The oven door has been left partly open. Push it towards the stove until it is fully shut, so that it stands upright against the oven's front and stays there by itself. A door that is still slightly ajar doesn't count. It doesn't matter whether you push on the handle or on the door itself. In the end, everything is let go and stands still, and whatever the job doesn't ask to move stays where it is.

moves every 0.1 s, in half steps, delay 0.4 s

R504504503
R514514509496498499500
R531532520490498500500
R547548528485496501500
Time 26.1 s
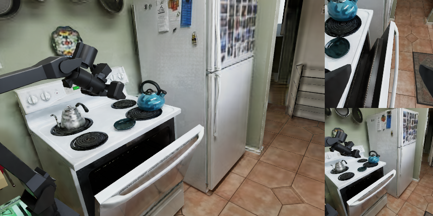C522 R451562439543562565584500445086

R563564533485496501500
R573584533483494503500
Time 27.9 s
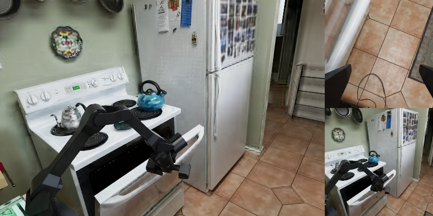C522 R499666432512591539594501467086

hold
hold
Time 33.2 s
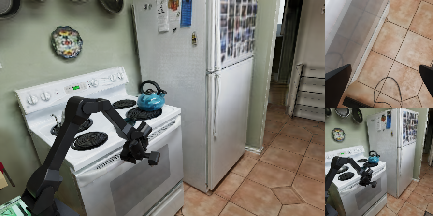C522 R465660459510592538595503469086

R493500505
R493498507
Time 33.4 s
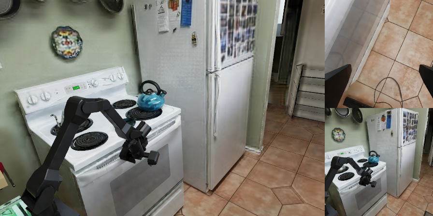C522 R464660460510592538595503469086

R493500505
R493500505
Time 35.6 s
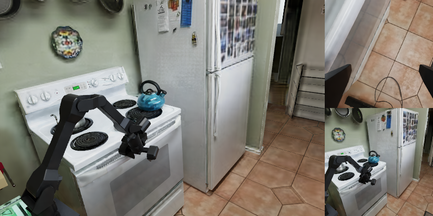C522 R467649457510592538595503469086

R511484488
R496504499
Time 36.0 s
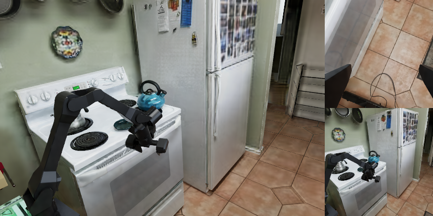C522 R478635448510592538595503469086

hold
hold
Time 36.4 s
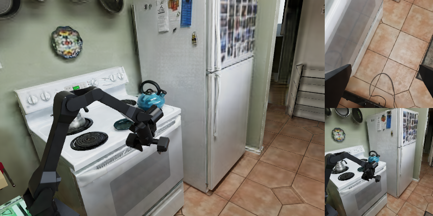C522 R478636448510592538595503469086

hold
hold
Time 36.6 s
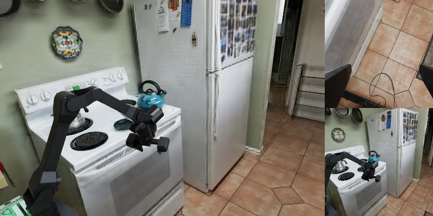C522 R478636448510592538595503469086

hold
hold
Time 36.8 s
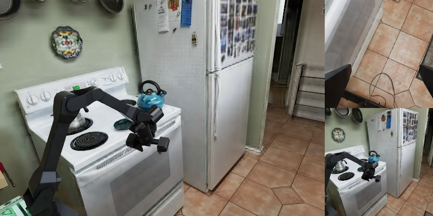C522 R478636448510592538595503469086

hold
hold
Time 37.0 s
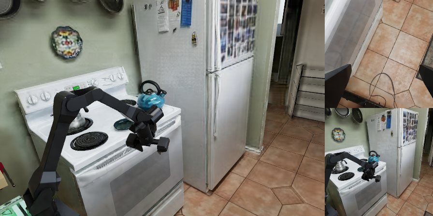C522 R478636448510592538595503469086

hold
hold
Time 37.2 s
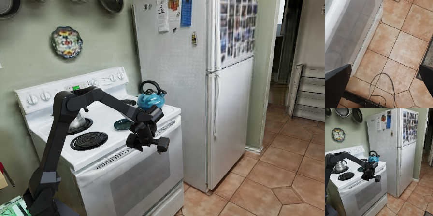C522 R477636448510592538595503469086

hold
hold
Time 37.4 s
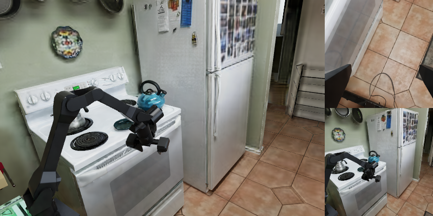C522 R477636448509592538595503469086

hold
hold
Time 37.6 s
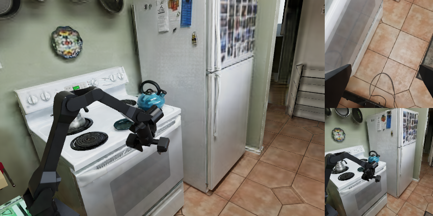C522 R477636448509592538595503469086

done
